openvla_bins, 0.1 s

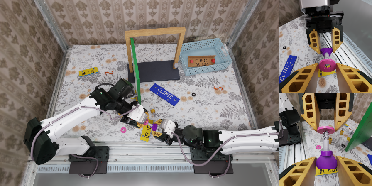R 73 159 816, -86 -21 46, 39 -86 33, 33. L 20 125 791, 75 54 39, -45 84 -28, 31. Camera 950, -3 -49 -87

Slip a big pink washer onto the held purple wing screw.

128 128 128 128 128 128 0 129 129 128 128 128 128 0
